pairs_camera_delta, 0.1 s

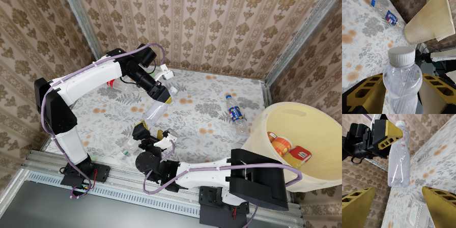R -75 55 617, -12 -79 60, 60 42 68, 93. L -16 -60 648, 71 57 41, 29 29 -91, 53. Camera 751, 0 -54 -84

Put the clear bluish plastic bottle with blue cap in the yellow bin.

R: position x=-2 y=-29 z=+19 rotation rx=-0.5 ry=-0.3 rz=+1.0 grip=+1 | L: grip=-40
